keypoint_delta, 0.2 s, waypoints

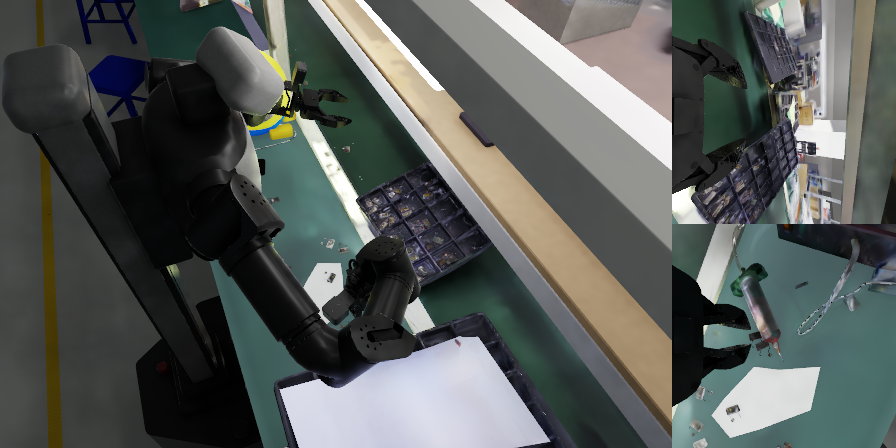R 71 1144 591, 0 100 0, -71 0 71, 27. L 49 950 1216, 96 26 9, 9 2 -100, 92. Camera 1175, 0 78 63, 100 0 0

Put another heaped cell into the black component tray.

R501501502498500503504500496
